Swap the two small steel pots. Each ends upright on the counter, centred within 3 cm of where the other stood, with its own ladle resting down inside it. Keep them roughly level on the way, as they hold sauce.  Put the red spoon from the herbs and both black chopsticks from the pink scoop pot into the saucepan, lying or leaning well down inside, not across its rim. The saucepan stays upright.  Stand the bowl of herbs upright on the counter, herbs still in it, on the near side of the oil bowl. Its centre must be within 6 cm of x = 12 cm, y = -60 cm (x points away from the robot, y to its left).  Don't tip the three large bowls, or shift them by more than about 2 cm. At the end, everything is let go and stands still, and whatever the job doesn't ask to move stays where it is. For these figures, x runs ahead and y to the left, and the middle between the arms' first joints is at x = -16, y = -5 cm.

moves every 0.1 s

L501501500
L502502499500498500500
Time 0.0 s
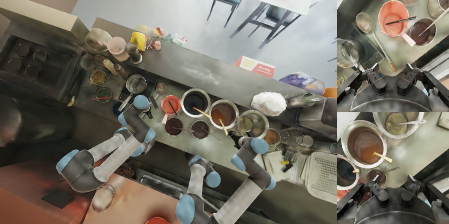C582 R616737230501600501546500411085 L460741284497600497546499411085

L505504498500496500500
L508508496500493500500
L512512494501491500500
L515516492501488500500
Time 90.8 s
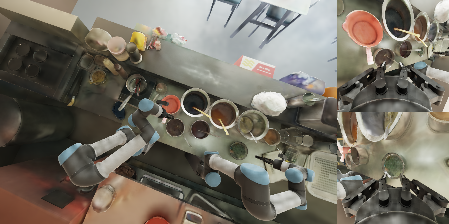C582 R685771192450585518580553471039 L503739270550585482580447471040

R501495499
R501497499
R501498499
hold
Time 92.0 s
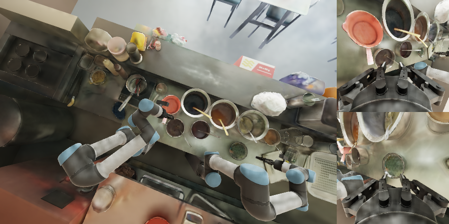C582 R685770192450585518580553471039 L503739270550585482580447471040

hold
hold
hold
hold
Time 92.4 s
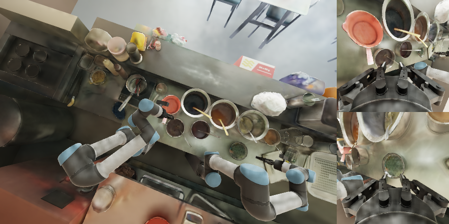C582 R685770192450585518580553471039 L503739270550585482580447471040

done
